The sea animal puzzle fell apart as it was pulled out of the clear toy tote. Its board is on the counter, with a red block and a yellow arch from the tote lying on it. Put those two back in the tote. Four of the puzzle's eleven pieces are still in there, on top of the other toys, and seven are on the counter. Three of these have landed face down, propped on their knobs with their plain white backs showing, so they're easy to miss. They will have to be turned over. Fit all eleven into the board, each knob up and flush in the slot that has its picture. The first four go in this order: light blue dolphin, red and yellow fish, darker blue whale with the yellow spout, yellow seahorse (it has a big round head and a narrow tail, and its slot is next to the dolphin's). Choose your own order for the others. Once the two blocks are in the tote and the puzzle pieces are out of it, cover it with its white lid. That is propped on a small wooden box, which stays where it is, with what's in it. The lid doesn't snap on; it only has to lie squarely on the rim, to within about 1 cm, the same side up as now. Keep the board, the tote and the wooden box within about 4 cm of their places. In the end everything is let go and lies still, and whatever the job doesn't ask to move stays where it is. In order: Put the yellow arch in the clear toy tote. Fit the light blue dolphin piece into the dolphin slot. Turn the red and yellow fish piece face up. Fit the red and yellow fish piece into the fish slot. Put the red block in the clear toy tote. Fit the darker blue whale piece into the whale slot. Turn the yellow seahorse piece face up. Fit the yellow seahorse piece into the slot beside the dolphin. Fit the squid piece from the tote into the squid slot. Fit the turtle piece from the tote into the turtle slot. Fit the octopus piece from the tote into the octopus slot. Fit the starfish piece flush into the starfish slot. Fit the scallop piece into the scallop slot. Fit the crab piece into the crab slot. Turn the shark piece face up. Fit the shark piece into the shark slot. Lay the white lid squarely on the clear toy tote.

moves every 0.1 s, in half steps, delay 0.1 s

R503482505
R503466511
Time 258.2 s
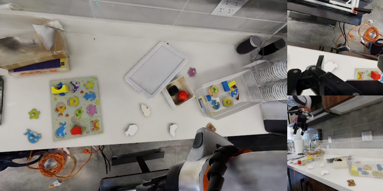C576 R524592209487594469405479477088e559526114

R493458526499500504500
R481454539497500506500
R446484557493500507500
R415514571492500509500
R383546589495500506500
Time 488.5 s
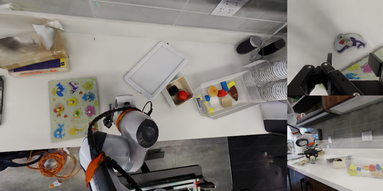C576 R487664259472593523434498425059e539529167

R501472487485544481491
R501474484483542483500
R498470487475550480491
R495466493469558478491
R493466499469556480488
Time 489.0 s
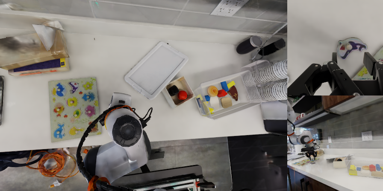C576 R489662257488598516418499443044e538528165

R490470505475550483495
R489480506479538487493
R491490508484530488500
R489496509491520492500
R488498508495512493500
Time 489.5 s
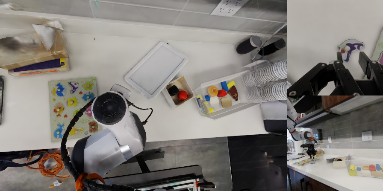C576 R489658257498600501406498467032e537529166

R488498505498508496500
R489498503500504497500
R487496502
R487494502
R489494501
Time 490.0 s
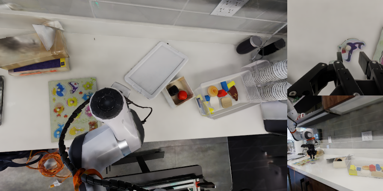C576 R489658257499600500405499470032e536530168

R493496502
hold
R503502503
R504502501
hold
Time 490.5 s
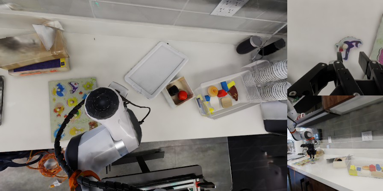C576 R487657258500600500404500471032e535530168

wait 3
R500514500
R499528499
R499552499
R497572500
R495574503
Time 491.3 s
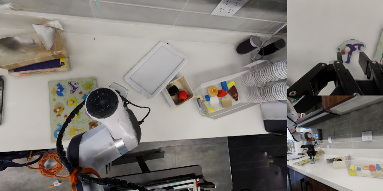C576 R488661257501600499405501470032e534531169

R492568503
R490552502
R489536501503502505500
R490520502503502505500
R490510502505502507500
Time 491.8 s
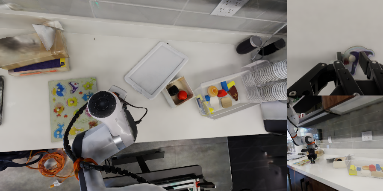C576 R489671257504600499405503470032e530534174

R490504502503502508500
R490504502503502508500
R490504502502502507500
R490504502502500507500
R493504499503500505500
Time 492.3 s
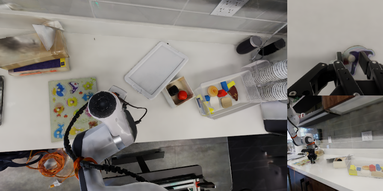C576 R488672258503600499404502471032e529534174

R499504499
R503504497500498503468
R504502496499498501468
R503500497500498500471
R501498499500500500482
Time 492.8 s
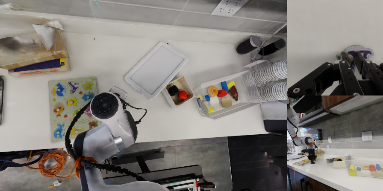C576 R487673258500600500404500471015e530535174

R500498497500500500489
R500498497500500500489
R500498497500500500489
hold
R500482497
R500466497
R484440509503492500490
R467418519503486500490
R431418541504470501490
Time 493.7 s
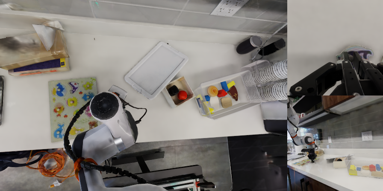C576 R486669259499600502405499470011e530534174

R403426561506458500490
R378452579508448500490
R365476594507442498490
R360502603507440498490
R357516611507440498490
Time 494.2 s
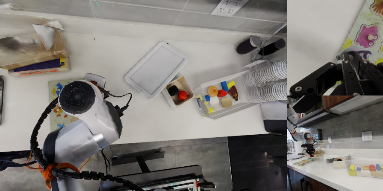C576 R464656270492599509419499441011e527537176

R367528609506446500490
R378534603504450501490
R403546588501462501490
R423558571500472500490
R452558551497482497490
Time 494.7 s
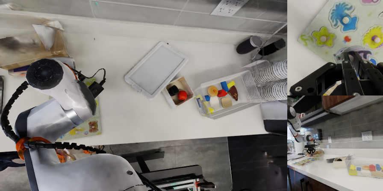C576 R444660283487598511439501421011e518548187

R469554534497490497490
R481534524496496496490
R488518516
R492506512
R495502509
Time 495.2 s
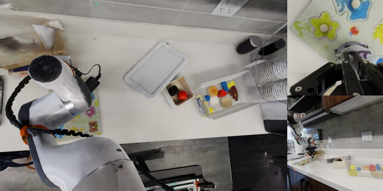C576 R440667287486598511443501418011e514557192

R497502506
R497504506
R499504507
R499504507
R500504506
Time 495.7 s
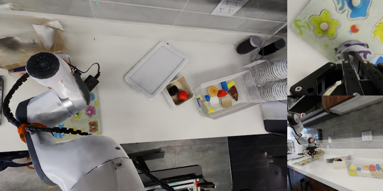C576 R439667288487599509443500418011e514558193

hold
hold
hold
hold
R503498497
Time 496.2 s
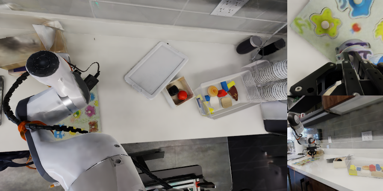C576 R439668289487599509443500418011e513559194

R503498497
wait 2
R503498497
R503498497
R504504496
R507510495
R507510495
R507510495
R505514497
R504520498
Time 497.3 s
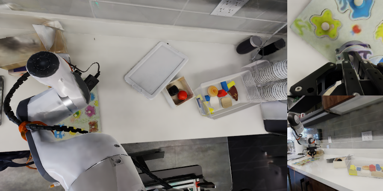C576 R439668288488599509443500418011e513559194

R503518500
R501516501
R500512503
R500510503
R500508503
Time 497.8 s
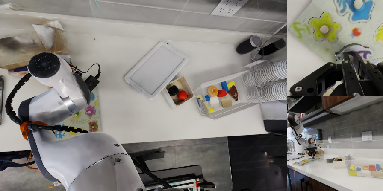C576 R440670288488599508443500418011e513559194

R500508503
R499506504
R499504504
R501500501
R504500498
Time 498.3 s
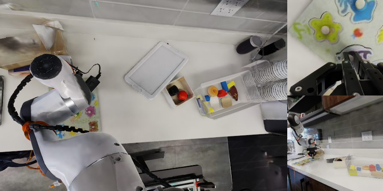C576 R440671288488599509443500418011e513560194

R504500496
R507500493
R507500493
R507500493
R507500493
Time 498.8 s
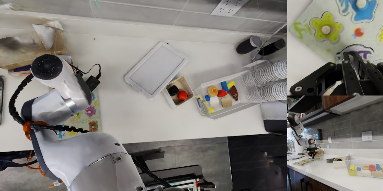C576 R440671288487599509443501418011e513559194

R507500493
R507500493
R505500494
R503500494
R501500496
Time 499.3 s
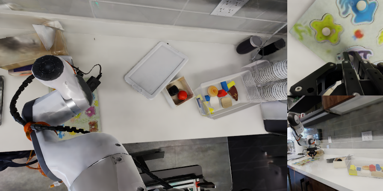C576 R441671288487599509443501418011e514559194

R501498499
hold
R501498499499502501515
R500498497499502501515
R499498499499502501515
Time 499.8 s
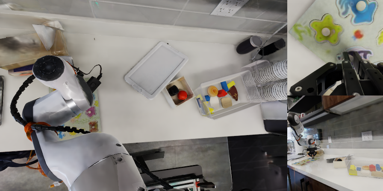C576 R441671288488599509443500418016e514559194

R497494500499500501505
R494492500
R496492502
R496494502
R497496500
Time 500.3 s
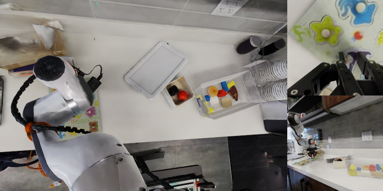C576 R441671287487599509443500418026e514558194

hold
hold
hold
hold
R503484500
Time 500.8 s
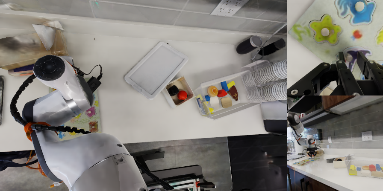C576 R441670287487599509443500418026e515558193

R504466498
R527436497500510497500
R548412497501520496500
R594406500502542491500
R633410501504560487500
R666426501503576481507
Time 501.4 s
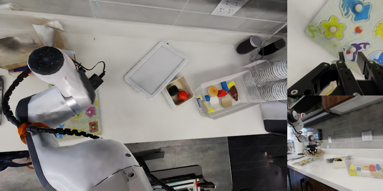C576 R447658290488599511434500425026e518552190

R680442500503584479507
R684454498502588477509
R683460500500590476500
R680462503497592476506
R676462507497592476500
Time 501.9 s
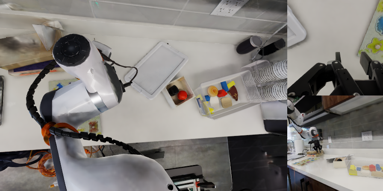C576 R480648293505599511406509467037e525542183

R675462512496592478505
R672460515496592478500
R667458521493592478505
R663458525493590478500
R645462530493582481505
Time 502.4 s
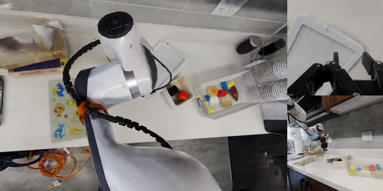C576 R513641293519598497404519522044e530540183

R628470534493574483500
R601482534494562486500
R580488534494552486500
R556494531495540488500
R536496529497530489500
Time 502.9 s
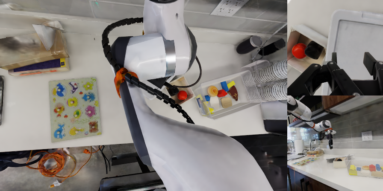C576 R537635295521596482422527556048e534543189

R517500526500520492500
R507500522501514493500
R501500520501508493500
R501500517501508493500
R501500517501506493500
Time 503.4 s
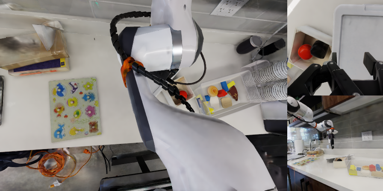C576 R540634296520596479427529561048e534545192

R502502515501506493500
R502502515501504493500
R503504511501504496500
R502502507
hold
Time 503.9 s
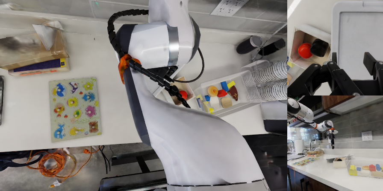C576 R540635298522595479429531564048e533547194

hold
R498496496
R498496496
R498498496
R498498496
R498498496
R498498496
R500498494
R500498494
R508516488
R515532481
R532566467
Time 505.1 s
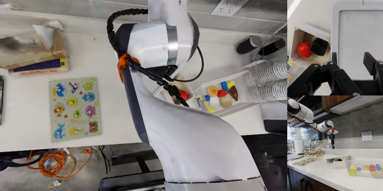C576 R540635298523595479430531564048e533548194

R546594458
R547600456
R543592458504494501500
R529566467504494501495
R519546479504492501495
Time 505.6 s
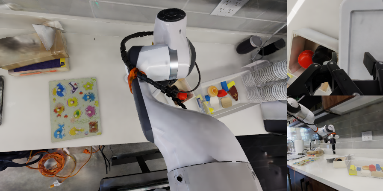C576 R547650292522595476431533565048e533547193

R513530488504492501495
R509524492506492500500
R507516498506492500500
R506510500506492500500
R504504501506492500500
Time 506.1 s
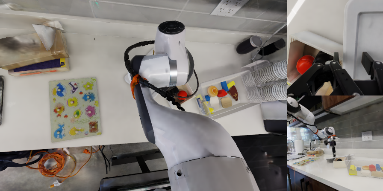C576 R549656289522595476431532565042e534546193

R503502503506492500500
R503502503506492500500
R503502503506492500500
R504502501503494500500
hold
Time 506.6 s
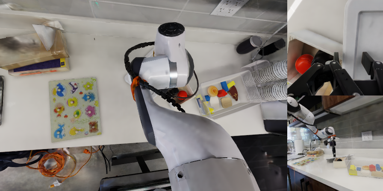C576 R550656289523595478430531564042e534546192

R500502500501498501460
R500502500500498500460
R500502500500500500462
R501502501500500500473
R501502501500500500482
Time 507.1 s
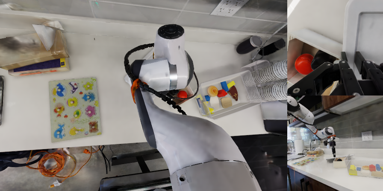C576 R550656289523595479429531563019e534545191

R501502501500502500481
R503502503500502500481
R501502501
R500502503
R500502503
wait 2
R495482506
R491464510
R492434512
R495410512499504501490
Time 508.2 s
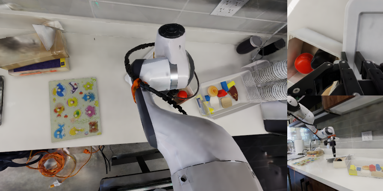C576 R549655290523595480429530563019e535544191

R535402488500510503490
R576406466502518504490
R623416441503526508490
R648426418503530511490
R659430403505530512490
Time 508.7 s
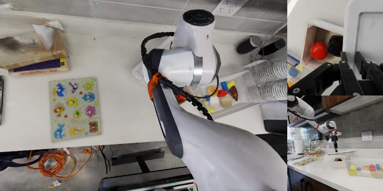C576 R564640288518597482435526572019e542538185

R654434399508530512490
R648436401509528514490
R645438407512526513490
R644440411513526512490
R645442415515526511490
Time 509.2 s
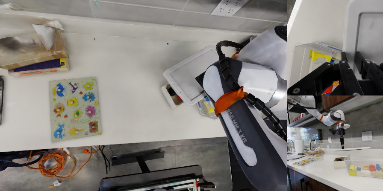C576 R593629273509598483449520584019e554530173

R646444418515526511490
R646446421515526511490
R632476430516522509490
R615504437515520508490
R574548456512514508490
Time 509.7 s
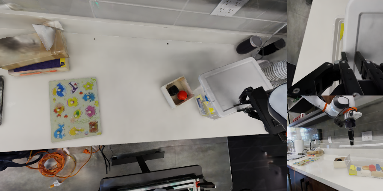C576 R624621258503599490465510593019e563526163

R542580474507510507490
R514580491506504505490
R504570501
R500544508
R502522510
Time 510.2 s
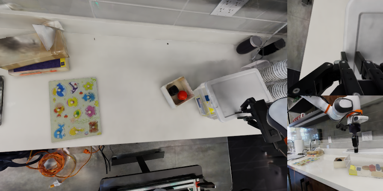C576 R631632252500600493471506595019e565527163

R502506510
R502498510
R503498508
R503498505
R504498504
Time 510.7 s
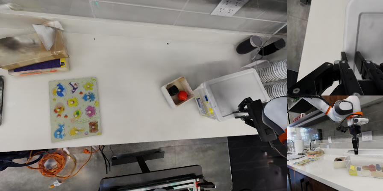C576 R631634253499600494470505595019e565527164

R502498504
R502498504
R500498506
R500500506
R500500503
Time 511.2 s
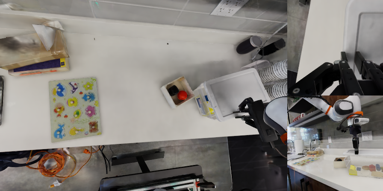C576 R631634253498600495470504595019e565527164

hold
hold
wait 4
R499508501
R499518504
R499526504
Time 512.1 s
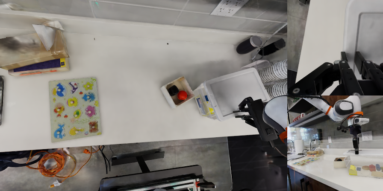C576 R631634253499600495470505595019e565527165

R500532503
R500532503
R500530500
R500522500
R499514499
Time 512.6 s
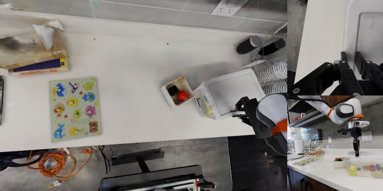C576 R632638254499600494471506595019e564528168

R498510496
R498506496
R498506496
R498506496
R495506493
R492504488
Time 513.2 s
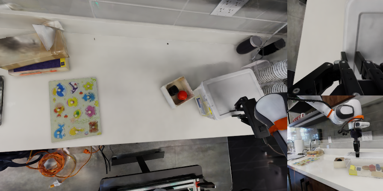C576 R632639254499600494470506595019e564529169

R491502486
R486498485
R488494487
R489492488
R491492489
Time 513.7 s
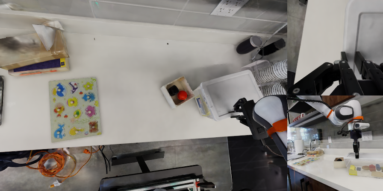C576 R631641253499600494471505595019e564528168

R492494491
R494494492
R495494493
R496500496
R497508497504502498490
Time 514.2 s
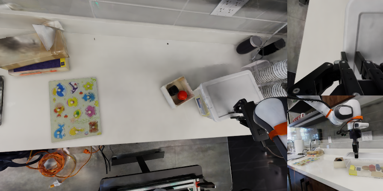C576 R631640252499600495470505595019e564528166

R499516499505502497490
R499520499505502497490
R500516497
R499510499
R500504500500502500522
